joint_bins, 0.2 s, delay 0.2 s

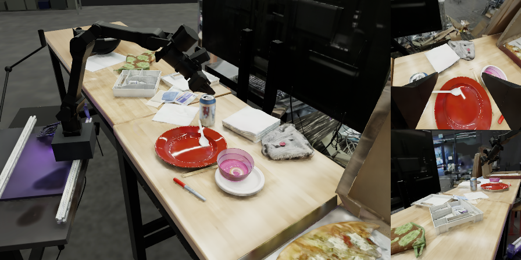R joints -19 110 103 -36 -11 -15, 515 -148 229, 74 -7 -67, -2 -100 7, 86. Camera 312 -1167 718, 13 83 -54, 99 -15 0

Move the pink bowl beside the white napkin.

114 159 150 133 119 116 255
